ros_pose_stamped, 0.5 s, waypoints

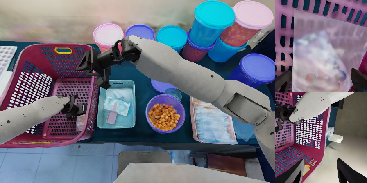R 457 275 448, -15 89 -43, -10 42 90, 49. L 395 435 14, -3 -15 -99, 28 -95 14, 88. Base. Head 0 66. Camera 166 61 896, 41 1 -91, 1 -100 0
right_pose: {position: {x: 0.4573, y: 0.2749, z: 0.4479}, orientation: {x: 0.083, y: -0.843, z: -0.530, w: 0.036}}
right_gripper: {position: 0.0491}
left_pose: {position: {x: 0.3955, y: 0.4351, z: 0.0144}, orientation: {x: 0.987, y: 0.141, z: -0.026, w: 0.073}}
left_gripper: {position: 0.0885}
base: {forward: 0.0000, left: 0.0000, turn_left: 0.000}
head: {pan: 0.000, tilt: 1.155}

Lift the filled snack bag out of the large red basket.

right_pose: {position: {x: 0.4571, y: 0.2750, z: 0.4478}, orientation: {x: 0.084, y: -0.843, z: -0.530, w: 0.036}}
right_gripper: {position: 0.0503}
left_pose: {position: {x: 0.3917, y: 0.4329, z: 0.0162}, orientation: {x: 0.987, y: 0.114, z: -0.020, w: 0.110}}
left_gripper: {position: 0.0897}
base: {forward: 0.0000, left: 0.0000, turn_left: -0.001}
head: {pan: 0.000, tilt: 1.158}
